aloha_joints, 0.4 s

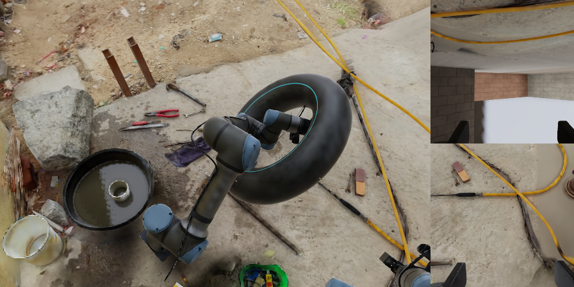R joints -73 -55 -111 -77 82 14, 379 -385 557, 50 -1 -87, 0 -100 1, 88. L joints -81 -141 -82 20 28 -160, 819 75 337, 57 -79 -22, 81 59 -1, 88. Camera -149 -153 1523, 39 40 -83, 72 -70 0
[-1.421, -2.458, -1.440, 0.342, 0.496, -2.787, 1.00, -1.279, -0.955, -1.931, -1.352, 1.437, 0.249, 1.00]

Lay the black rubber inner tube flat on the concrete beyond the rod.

[-1.449, -2.460, -1.452, 0.298, 0.492, -2.730, 1.00, -1.279, -0.955, -1.931, -1.352, 1.437, 0.249, 1.00]
